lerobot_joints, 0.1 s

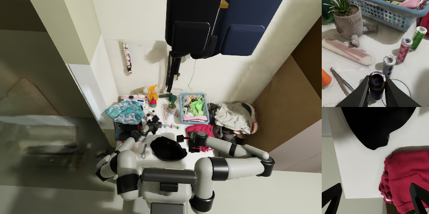R joints -55 72 -75 -142 -6 58 -58, 301 -181 148, -1 0 -100, 100 -2 -1, 89. L joints -3 38 -29 -108 19 17 -21, 499 28 60, 56 -71 -43, -79 -61 -1, 20. Camera -140 40 1215, 57 -1 -82, 2 -100 3
{"right_j1.pos": -54.7, "right_j2.pos": 72.3, "right_j3.pos": -74.6, "right_j4.pos": -141.5, "right_j5.pos": -6.0, "right_j6.pos": 58.4, "right_j7.pos": -57.8, "right_grip.pos": 99, "left_j1.pos": -3.4, "left_j2.pos": 37.9, "left_j3.pos": -28.5, "left_j4.pos": -108.1, "left_j5.pos": 19.3, "left_j6.pos": 16.6, "left_j7.pos": -20.8, "left_grip.pos": 22}

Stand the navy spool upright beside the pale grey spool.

{"right_j1.pos": -54.7, "right_j2.pos": 72.3, "right_j3.pos": -74.6, "right_j4.pos": -141.5, "right_j5.pos": -6.0, "right_j6.pos": 58.4, "right_j7.pos": -57.8, "right_grip.pos": 99, "left_j1.pos": -3.4, "left_j2.pos": 37.8, "left_j3.pos": -28.3, "left_j4.pos": -107.7, "left_j5.pos": 19.1, "left_j6.pos": 16.1, "left_j7.pos": -21.0, "left_grip.pos": 15}
